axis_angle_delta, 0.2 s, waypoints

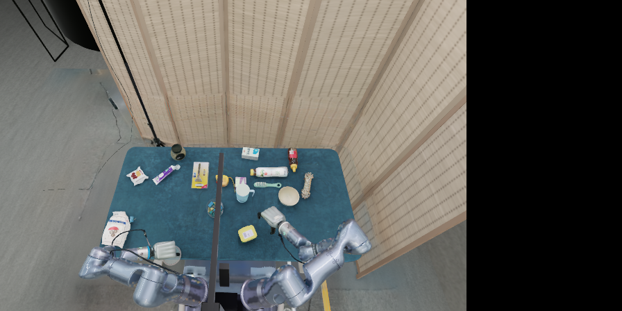R 310 -185 143, -28 37 -88, 79 61 0, 83, tips -32 80 125, -43 150 130, -41 81 83, -52 85 62, -65 76 51. L 185 293 1, 3 -2 -100, 26 -96 3, 0, tips -16 100 97, -3 110 139, 11 77 95, 23 85 78, 40 86 69. Camera -98 -38 1365, 56 2 -83, 3 -100 0

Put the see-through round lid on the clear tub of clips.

right position: 0.0 0.0 0.0; rotation: -0.20 -0.48 0.86 0.1; gripper: 8.8; thumb: 0.0 0.1 0.0; index: 0.0 -0.1 0.0
left position: -1.2 0.1 2.1; rotation: 0.55 0.82 -0.18 0.7; gripper: 4.0; thumb: 0.1 -0.2 0.9; index: 0.0 0.4 0.2
